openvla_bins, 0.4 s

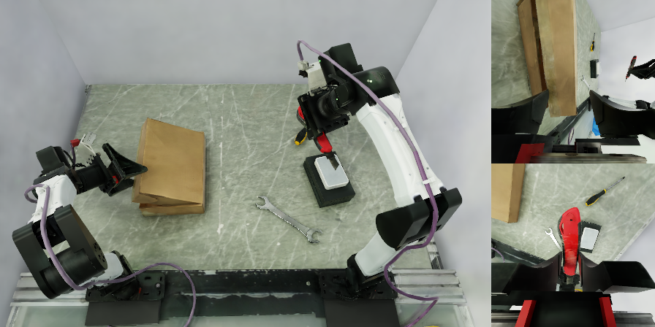R 176 -82 836, -22 9 97, 89 -39 24, 34. L -302 30 928, 64 -32 70, 56 -43 -71, 89. Camera 958, 1 -52 -85

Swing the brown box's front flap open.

128 128 128 128 128 128 0 128 127 128 127 128 128 254
